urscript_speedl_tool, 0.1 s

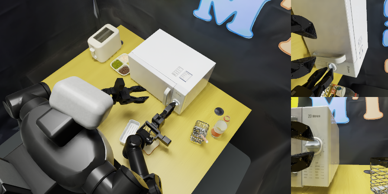R 157 1059 567, 68 -1 74, 0 100 0, 26. L -3 1010 612, 87 37 31, 34 0 -94, 44. Camera 1194, -1 86 50, 100 1 0

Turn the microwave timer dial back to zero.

speedl(in_tool([0.000, 0.000, 0.000, 0.00, 0.00, 0.00]), a=5) # right
rq_move(194) # right
speedl(in_tool([0.000, 0.000, 0.000, 0.00, 0.00, 0.00]), a=5) # left
rq_move(130) # left
